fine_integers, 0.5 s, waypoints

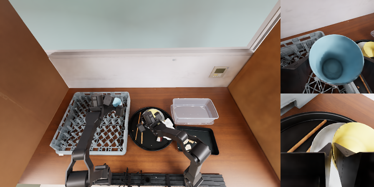R 381 -1 67, 69 23 -69, 50 -84 21, 2. L 402 214 236, 74 -33 -58, -40 -92 1, 73. Camera -58 19 899, 64 4 -77, 3 -100 -3
38096,-137,6716,-27344,-8823,-12392,192,40173,21406,23605,25834,-5295,13236,7292

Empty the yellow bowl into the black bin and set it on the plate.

38046,-188,5312,-27380,-8905,-12376,0,40180,21410,23613,25849,-5285,13231,6685
